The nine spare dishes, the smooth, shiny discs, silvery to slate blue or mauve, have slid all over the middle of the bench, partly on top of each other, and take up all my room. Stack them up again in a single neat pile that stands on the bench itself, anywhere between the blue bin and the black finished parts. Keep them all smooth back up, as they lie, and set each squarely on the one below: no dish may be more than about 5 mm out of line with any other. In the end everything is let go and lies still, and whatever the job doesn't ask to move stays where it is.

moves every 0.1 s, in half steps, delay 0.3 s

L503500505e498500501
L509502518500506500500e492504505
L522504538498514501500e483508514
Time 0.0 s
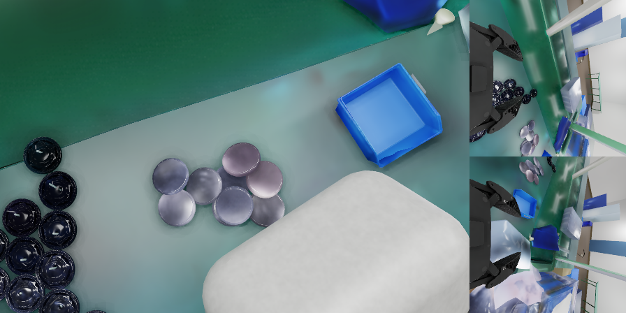C580 R611720318449560562577499564092e610700204 L396718250503558581600503494093e464701157

L534506557499520503500e475510521
L548508574499524503500e470512527
L559510584496530505500e463512531
L573510591495534508500e456512538
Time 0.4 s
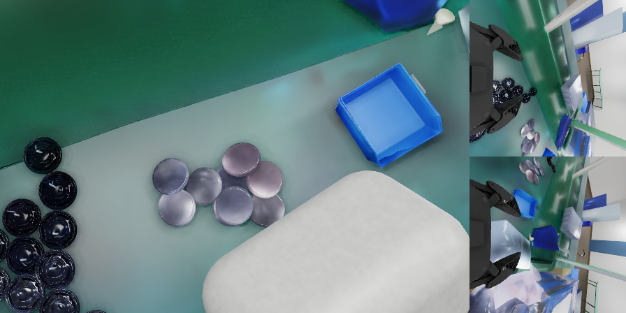C580 R611720318449560562577499564092e610700204 L399719254507559580599503489093e462702159

L584508593497538509500e453512542
L595508591494542513500e451510546
L598508586494546516500e444506550
L606510579493548519500e443502551
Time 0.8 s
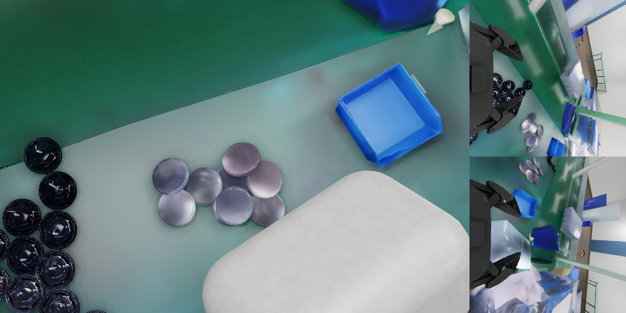C580 R611720318449560562577499564092e610700204 L410721270520562576595507469093e454704165

L603518564490546521500e444498553
L605522549487546525500e445494552
L599526536487546528500e445490552
L593530523486546530500e448486548
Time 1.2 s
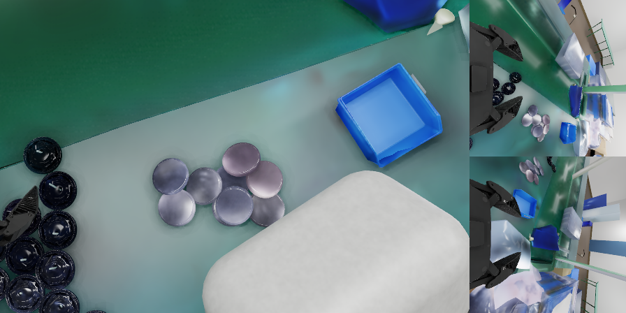C580 R611720318449560562577499564092e610700204 L429724286533570564580516441093e444705174

L579534508487542532500e450482544
L569538496486540533500e452480540
L554540484486538533500e454476536
L541540478487536532500e457474533
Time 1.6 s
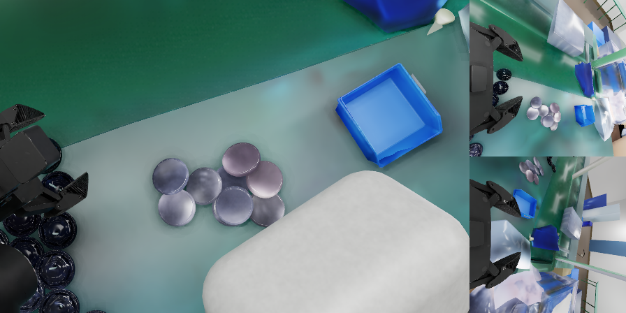C580 R611720318449560562577499564092e610700204 L447729292534582546554523419093e434703184

L527542471487532532500e461474528
L517540468487528532500e466474524
L509536466488526529500e468476521
L500532467489522524500e472478516
